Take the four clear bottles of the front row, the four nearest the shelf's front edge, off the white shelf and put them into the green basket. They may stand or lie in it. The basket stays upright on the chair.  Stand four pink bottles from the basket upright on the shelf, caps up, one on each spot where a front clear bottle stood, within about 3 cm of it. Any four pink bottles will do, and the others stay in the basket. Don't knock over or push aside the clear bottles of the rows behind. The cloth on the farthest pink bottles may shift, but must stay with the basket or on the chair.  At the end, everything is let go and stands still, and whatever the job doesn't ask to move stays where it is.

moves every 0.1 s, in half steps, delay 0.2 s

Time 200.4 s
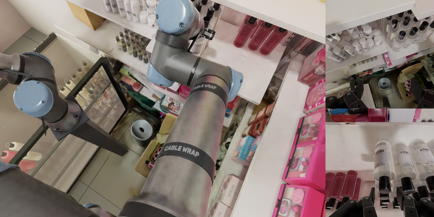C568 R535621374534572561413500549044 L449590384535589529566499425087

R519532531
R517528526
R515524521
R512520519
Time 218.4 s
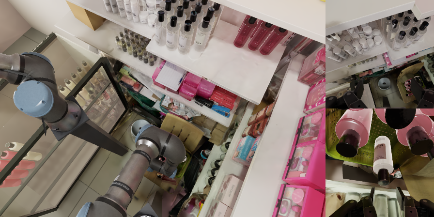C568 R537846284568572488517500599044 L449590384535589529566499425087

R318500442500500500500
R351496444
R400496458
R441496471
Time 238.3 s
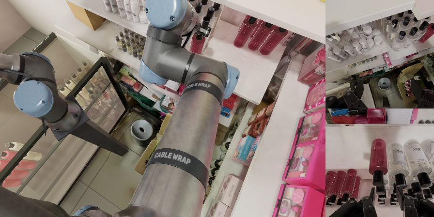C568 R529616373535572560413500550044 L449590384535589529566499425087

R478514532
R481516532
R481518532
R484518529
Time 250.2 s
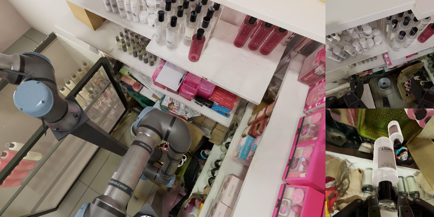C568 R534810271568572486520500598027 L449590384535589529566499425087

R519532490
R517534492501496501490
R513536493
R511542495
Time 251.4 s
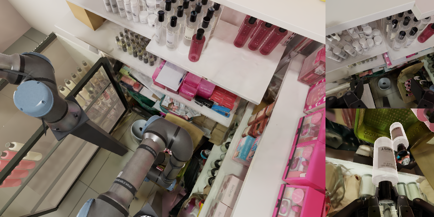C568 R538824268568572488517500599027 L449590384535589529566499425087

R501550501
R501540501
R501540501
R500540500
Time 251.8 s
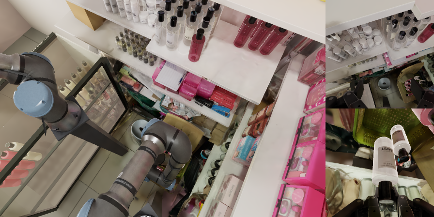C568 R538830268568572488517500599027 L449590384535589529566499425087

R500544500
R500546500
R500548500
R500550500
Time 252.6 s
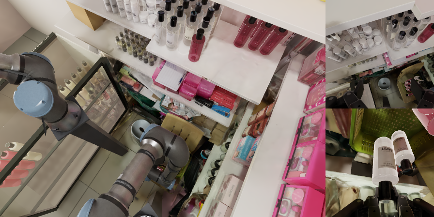C568 R538840268568572488517500599027 L449590384535589529566499425087

R500540500
R500544500
R500546500
R501548501
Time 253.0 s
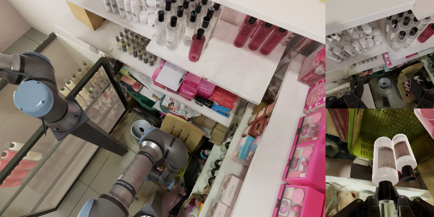C568 R538845268568572488517500599027 L449590384535589529566499425087

R501550501
R501550501
R500546500
R500540500
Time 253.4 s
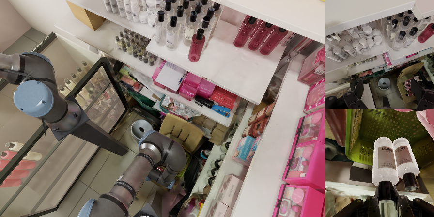C568 R538851268568572488517500599027 L449590384535589529566499425087

R500534500
R500524500
R500518500
R500512500500500500517
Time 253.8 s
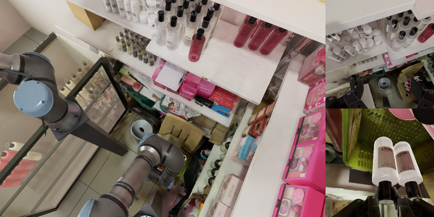C568 R538856268568572488517500599027 L449590384535589529566499425087

R500506500500500500517
R501504501500500500517
R501502501500500500517
R501502501500500500516
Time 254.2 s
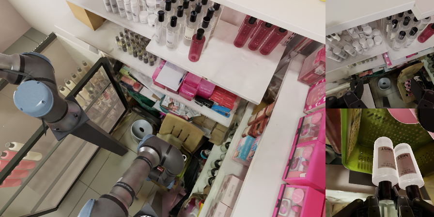C568 R538857268568572488517500599028 L449590384535589529566499425087

hold
R493492501
R484482501
R477472502
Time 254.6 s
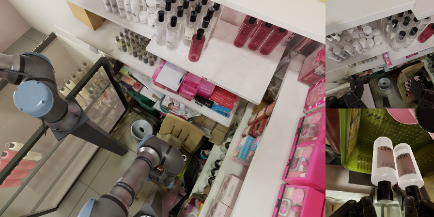C568 R538857269568572488517500599044 L449590384535589529566499425087

R476464507
R473460507
R476456507
R479454507
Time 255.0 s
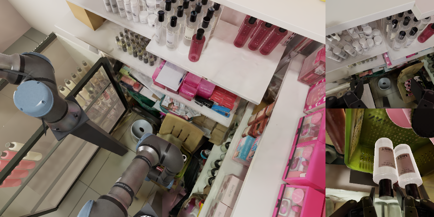C568 R535854268568572488517500599044 L449590384535589529566499425087

R482452507
R487460507
R491470506
R496480504
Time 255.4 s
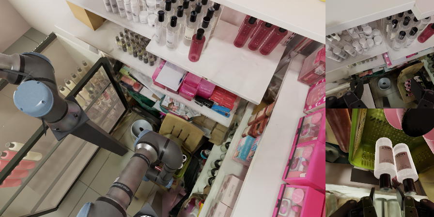C568 R533849269568572488517500599044 L449590384535589529566499425087

R499488504
R500492503
R501496504
R501496504
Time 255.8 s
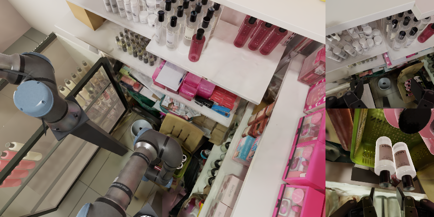C568 R532847269568572488517500599044 L449590384535589529566499425087

hold
hold
hold
R494502506
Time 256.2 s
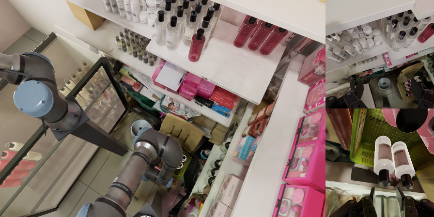C568 R532847269568572488517500599044 L449590384535589529566499425087

R479508518501498501500
R453512538501498504500
R421518557501498507500
R389520572501500507500
R357518580501500507500
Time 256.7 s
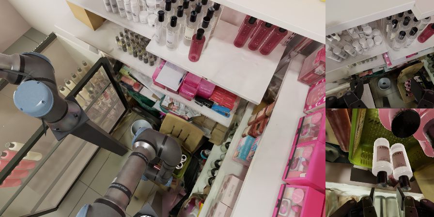C568 R529847272568573489517500599044 L449590384535589529566499425087

R333514578
R315506568499500501500
R307498554
R311490538497500494500
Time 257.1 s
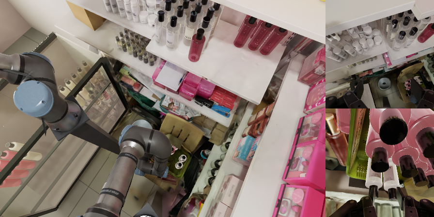C568 R512849282566575489517499599044 L449590384535589529566499425087

R326484522497500494500
R351482511499500493500
R388484503499500493500
R426490499
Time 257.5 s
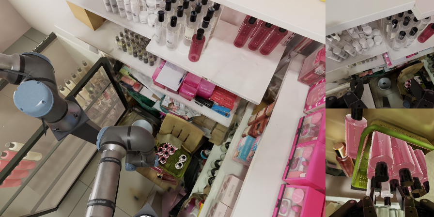C568 R490848287567573489517500599044 L449590384535589529566499425087

R456494498
R477498500
R489500500
R494500500
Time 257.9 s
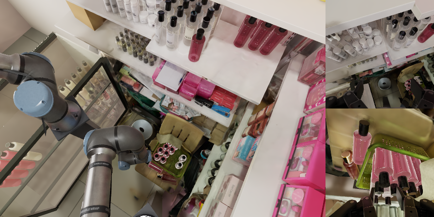C568 R481847287569572489516500599044 L449590384535589529566499425087

hold
hold
hold
hold
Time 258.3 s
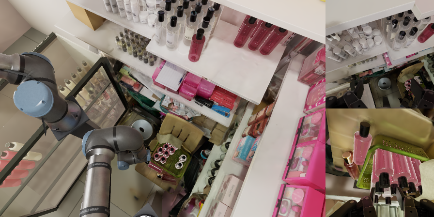C568 R481847286569572488517500599044 L449590384535589529566499425087

hold
R507506499
R513514499
R523522498
R530530493
R534534492
R535536491
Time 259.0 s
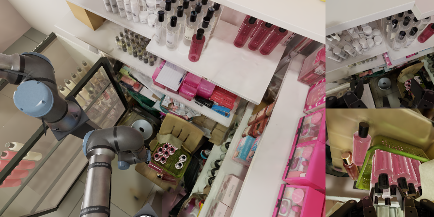C568 R482848287569572489517500599044 L449590384535589529566499425087

R537536489
R537536489
R537536489
R537538489
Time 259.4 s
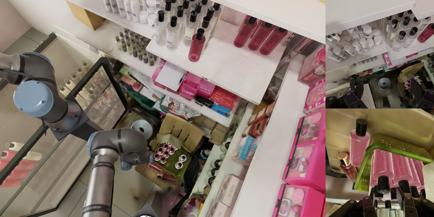C568 R486852286569572489516500599044 L449590384535589529566499425087

R530530491
R526526492
R523522492
R517516492
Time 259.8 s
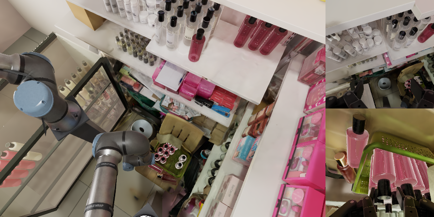C568 R489856286569572489516500599044 L449590384535589529566499425087

R513512493
R510508493500500500460
R507506493500500500460
R506504494500500500460
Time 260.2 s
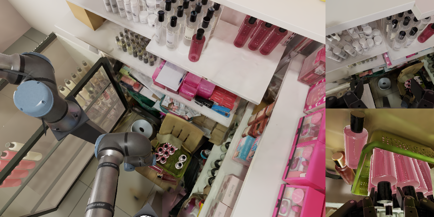C568 R491858286569572489516500599044 L449590384535589529566499425087

R504502496
R504500496500500500467
R501500496500500500472
R500488497500500500472
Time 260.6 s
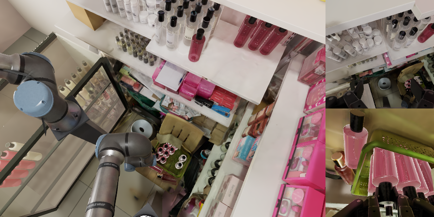C568 R492858285569572489516500599028 L449590384535589529566499425087

R500476497500500500472
R500464497
R499456504
R500452503
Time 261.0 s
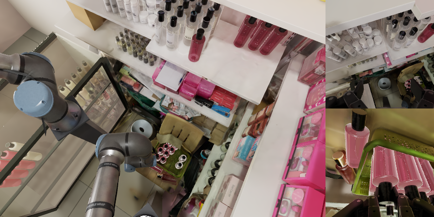C568 R492857284569572489516500599028 L449590384535589529566499425087

R500450503
R500448503
R500448503
R499458504
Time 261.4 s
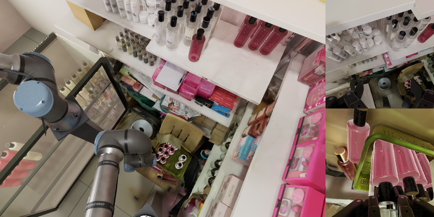C568 R492852284569572489516500599028 L449590384535589529566499425087

R499458504
R499456504
R500454503
R500450503
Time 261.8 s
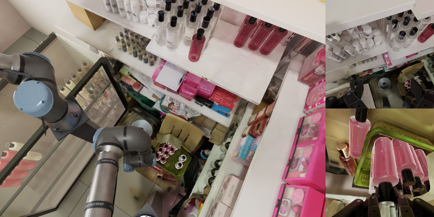C568 R492846285569572489516500599028 L449590384535589529566499425087

R500448503
R500452503
R500452503
R500452503
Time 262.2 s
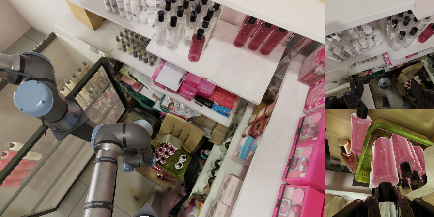C568 R492841284569572489516500599028 L449590384535589529566499425087

R500450503
R499448504
R499448504
R500448503
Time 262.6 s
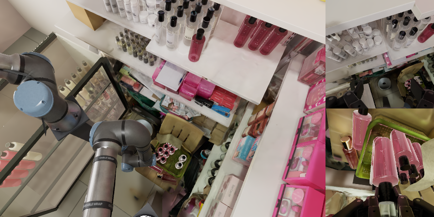C568 R492835284568572489516500599028 L449590384535589529566499425087

R500448503
R500448503
R500458503
R500458503
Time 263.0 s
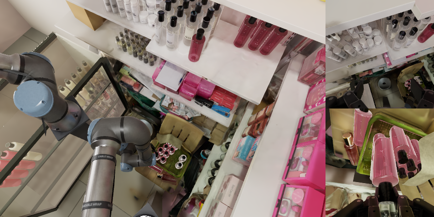C568 R492829285568572489516500599028 L449590384535589529566499425087

R500456503
R500454503
R500450503
R499448501
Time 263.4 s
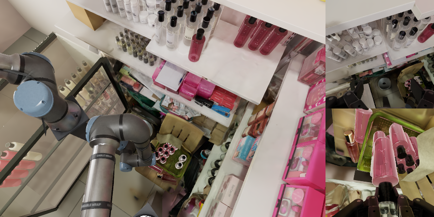C568 R492825285568572489516500599028 L449590384535589529566499425087

R499448501
R499448501
R500452503
R500464503
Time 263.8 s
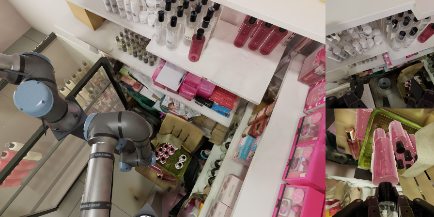C568 R492819285568572489516500599028 L449590384535589529566499425087

R499474504
R500484503
R500490503
R499494501
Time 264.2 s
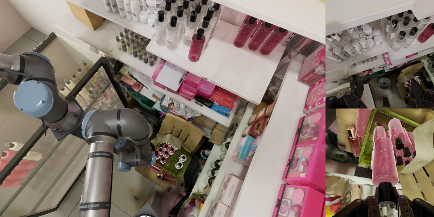C568 R492815285568572489516500599028 L449590384535589529566499425087

R499496501
hold
hold
hold
